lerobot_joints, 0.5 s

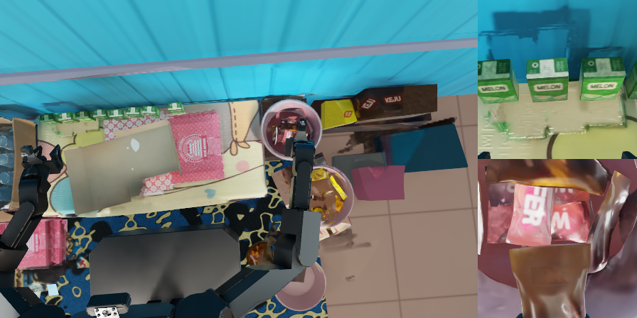R joints -37 52 29 -56 -57 2 69, 492 -551 96, 27 -4 -96, -16 -99 0, 24. L joints 33 -50 -43 102 54 35 -40, 534 324 201, 82 0 -57, -1 -100 -1, 59. Camera 342 -328 1377, 9 0 -100, -8 -100 -1
{"right_j1.pos": -37.2, "right_j2.pos": 51.5, "right_j3.pos": 28.6, "right_j4.pos": -55.6, "right_j5.pos": -56.9, "right_j6.pos": 2.1, "right_j7.pos": 69.0, "right_grip.pos": 24, "left_j1.pos": 33.2, "left_j2.pos": -50.0, "left_j3.pos": -43.1, "left_j4.pos": 101.6, "left_j5.pos": 54.4, "left_j6.pos": 35.2, "left_j7.pos": -40.1, "left_grip.pos": 59}

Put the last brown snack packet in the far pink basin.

{"right_j1.pos": -42.4, "right_j2.pos": 42.9, "right_j3.pos": 30.2, "right_j4.pos": -41.9, "right_j5.pos": -51.9, "right_j6.pos": -0.2, "right_j7.pos": 59.9, "right_grip.pos": 22, "left_j1.pos": 33.2, "left_j2.pos": -50.0, "left_j3.pos": -43.1, "left_j4.pos": 101.6, "left_j5.pos": 54.4, "left_j6.pos": 35.2, "left_j7.pos": -40.1, "left_grip.pos": 60}
